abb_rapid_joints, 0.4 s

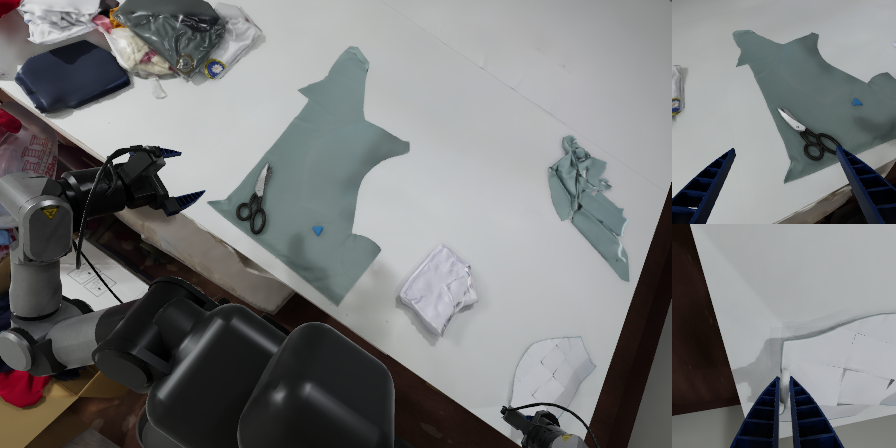R joints -1 -102 35 -69 68 -41 -29, 246 -710 59, 16 -22 -96, 99 2 16, 9. L joints 34 38 72 -130 -74 -81 -55, 248 414 256, 76 -31 -57, -38 -92 0, 102. Camera 124 84 1019, 29 -2 -96, 54 -82 18
T_ROB_R: MoveAbsJ [-1.0,-102.0,35.3,-68.6,67.8,-40.6,-28.5], vmax, fine, tool0;
T_ROB_R: g_MoveTo 9.1;
T_ROB_L: MoveAbsJ [33.6,38.3,71.8,-130.1,-74.3,-81.2,-55.3], vmax, fine, tool0;
T_ROB_L: g_MoveTo 102.2;

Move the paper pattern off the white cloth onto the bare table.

T_ROB_R: MoveAbsJ [-5.7,-95.5,33.9,-57.3,69.1,-45.7,-35.8], vmax, fine, tool0;
T_ROB_R: g_MoveTo 0.0;
